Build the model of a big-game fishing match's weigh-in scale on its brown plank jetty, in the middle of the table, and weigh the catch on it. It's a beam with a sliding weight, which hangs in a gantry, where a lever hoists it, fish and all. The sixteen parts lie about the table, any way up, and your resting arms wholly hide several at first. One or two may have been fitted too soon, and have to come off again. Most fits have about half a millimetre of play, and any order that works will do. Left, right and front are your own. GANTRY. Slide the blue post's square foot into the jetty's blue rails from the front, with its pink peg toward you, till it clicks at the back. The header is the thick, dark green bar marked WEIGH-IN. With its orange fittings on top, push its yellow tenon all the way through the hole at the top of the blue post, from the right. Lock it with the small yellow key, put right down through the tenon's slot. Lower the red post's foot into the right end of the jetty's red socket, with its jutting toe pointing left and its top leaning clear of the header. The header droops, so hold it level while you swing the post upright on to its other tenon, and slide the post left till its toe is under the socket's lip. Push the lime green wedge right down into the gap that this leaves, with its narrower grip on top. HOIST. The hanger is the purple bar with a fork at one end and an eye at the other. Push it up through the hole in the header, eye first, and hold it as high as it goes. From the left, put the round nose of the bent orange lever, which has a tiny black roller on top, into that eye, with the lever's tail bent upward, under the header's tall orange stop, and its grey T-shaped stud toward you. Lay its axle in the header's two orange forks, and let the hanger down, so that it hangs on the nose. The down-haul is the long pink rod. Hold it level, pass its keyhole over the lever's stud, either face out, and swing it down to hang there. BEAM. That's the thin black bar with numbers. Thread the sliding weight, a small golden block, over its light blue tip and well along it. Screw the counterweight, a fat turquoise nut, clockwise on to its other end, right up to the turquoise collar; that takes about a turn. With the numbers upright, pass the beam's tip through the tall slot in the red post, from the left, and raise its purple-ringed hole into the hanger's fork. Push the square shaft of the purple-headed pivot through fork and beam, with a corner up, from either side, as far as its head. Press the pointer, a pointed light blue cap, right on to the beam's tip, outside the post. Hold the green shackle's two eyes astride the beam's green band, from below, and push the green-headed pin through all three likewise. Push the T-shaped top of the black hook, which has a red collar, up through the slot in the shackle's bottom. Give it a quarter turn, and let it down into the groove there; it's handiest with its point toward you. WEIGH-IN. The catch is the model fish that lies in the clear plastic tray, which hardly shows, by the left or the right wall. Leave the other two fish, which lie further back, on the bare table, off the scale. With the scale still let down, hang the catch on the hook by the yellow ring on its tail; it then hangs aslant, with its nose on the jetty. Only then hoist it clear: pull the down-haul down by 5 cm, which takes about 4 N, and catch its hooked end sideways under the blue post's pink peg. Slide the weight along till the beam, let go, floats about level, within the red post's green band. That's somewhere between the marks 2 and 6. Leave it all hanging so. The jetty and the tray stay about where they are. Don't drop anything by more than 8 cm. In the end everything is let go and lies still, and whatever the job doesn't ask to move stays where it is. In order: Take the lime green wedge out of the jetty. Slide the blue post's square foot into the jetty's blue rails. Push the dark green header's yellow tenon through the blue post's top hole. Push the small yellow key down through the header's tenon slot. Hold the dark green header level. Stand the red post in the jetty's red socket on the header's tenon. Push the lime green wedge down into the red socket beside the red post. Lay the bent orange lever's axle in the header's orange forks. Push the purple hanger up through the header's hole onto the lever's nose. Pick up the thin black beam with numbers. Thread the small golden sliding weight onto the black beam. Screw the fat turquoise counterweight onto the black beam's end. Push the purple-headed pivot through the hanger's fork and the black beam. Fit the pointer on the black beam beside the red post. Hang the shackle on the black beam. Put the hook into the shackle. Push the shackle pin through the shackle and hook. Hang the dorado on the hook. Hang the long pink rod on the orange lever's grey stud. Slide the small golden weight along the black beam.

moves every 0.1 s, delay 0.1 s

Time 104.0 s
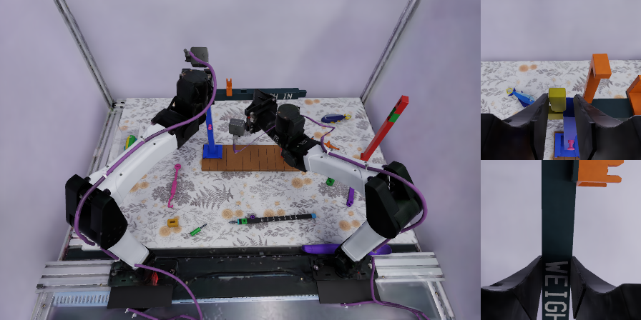C555 R512644413441503581497400502028 L474635413496514599600502503027

L500492501
L500494500
L500496500
L500497500
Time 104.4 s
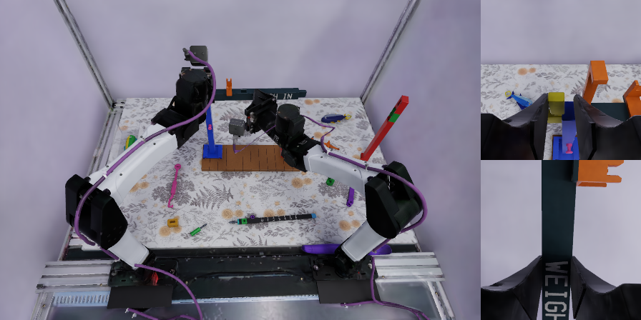C555 R512644413441503581497400502028 L474634414497512599600501503027

hold
hold
hold
L499499492
